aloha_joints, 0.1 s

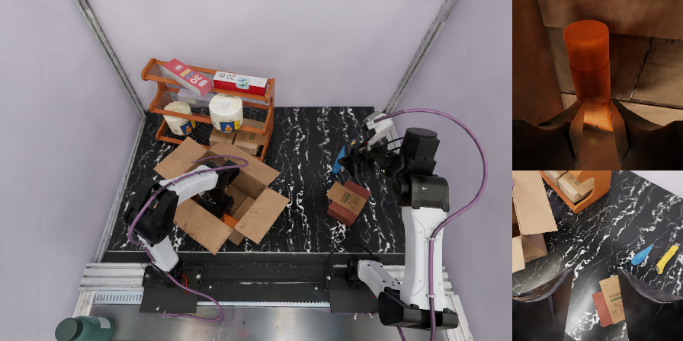R joints -6 59 81 -54 -37 -20, 263 -237 353, 74 52 -42, 58 -82 0, 49. L joints -33 101 62 -60 -5 -90, 211 149 31, -7 15 -99, 83 -53 -14, 32. Camera -159 2 975, 51 3 -86, 1 -100 -2
[-0.567, 1.757, 1.089, -1.052, -0.090, -1.568, 0.36, -0.101, 1.031, 1.417, -0.937, -0.640, -0.346, 0.55]

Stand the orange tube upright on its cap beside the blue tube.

[-0.562, 1.682, 1.079, -1.030, 0.007, -1.708, 0.00, -0.101, 1.031, 1.417, -0.937, -0.640, -0.346, 0.55]
